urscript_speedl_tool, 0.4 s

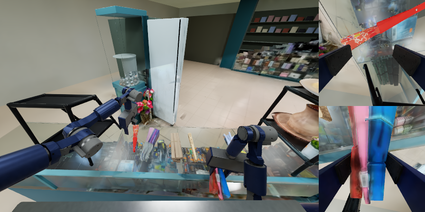R 295 598 249, 0 100 0, 97 0 -22, 57. L -207 571 535, -11 99 7, -31 3 -95, 85. Base. Camera 658, 0 58 82, 100 0 0

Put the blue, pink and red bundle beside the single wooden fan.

speedl(in_tool([0.098, -0.004, 0.008, -0.01, -0.02, -0.11]), a=5) # right
rq_move(140) # right
speedl(in_tool([0.000, 0.000, 0.000, 0.00, 0.00, 0.00]), a=5) # left
rq_move(1) # left
set_base([0.000, 0.000, 0.000])
